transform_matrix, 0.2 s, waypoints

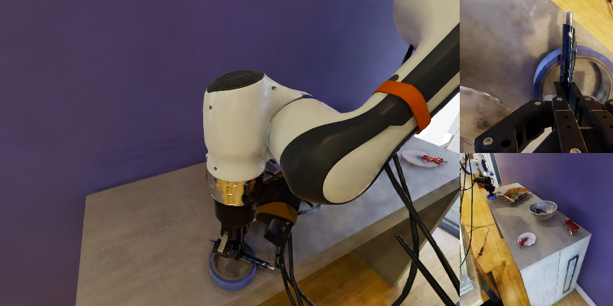R 390 617 36, 1 0 -100, -54 84 0, 11. Camera 152 761 446, 74 -42 -53, -51 -86 -2
matrix: -0.841 -0.542 0.006 0.390 -0.542 0.841 0.001 0.617 -0.005 -0.003 -1.000 0.036; gripper: 0.011

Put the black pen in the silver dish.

matrix: -0.845 -0.534 0.004 0.389 -0.534 0.845 -0.002 0.615 -0.002 -0.004 -1.000 0.071; gripper: 0.000
